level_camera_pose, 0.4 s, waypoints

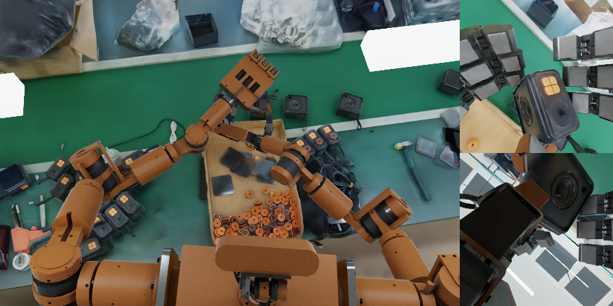R 102 1162 682, 51 -28 81, 85 31 -43, 79, tips -129 -41 141, -182 -132 130, -158 -162 127, -133 -188 115. L 99 1128 686, -15 99 6, -10 -8 99, 41, tips -137 55 132, -152 122 125, -122 144 121, -81 153 114. Camera 1355, 1 92 39, 100 -1 0
R526790420551472581585531457079t500500500i500500500m500500500r500500500 L525782422485599506490492599041t500500500i500500500m500500500r500500500

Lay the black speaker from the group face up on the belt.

R526791421551472581585531457064t501500500i501501499m515512502r517515503 L525782422485599506489492599038
